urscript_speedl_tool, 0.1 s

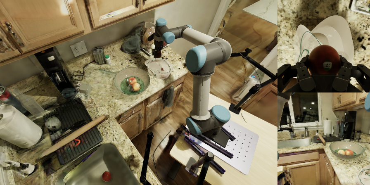R 158 858 1031, 0 100 0, 61 0 79, 59. Camera 1017, 0 81 59, 100 0 0

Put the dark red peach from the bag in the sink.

speedl(in_tool([-0.027, -0.278, 0.007, -0.01, -0.12, -0.45]), a=5)
rq_move(78)
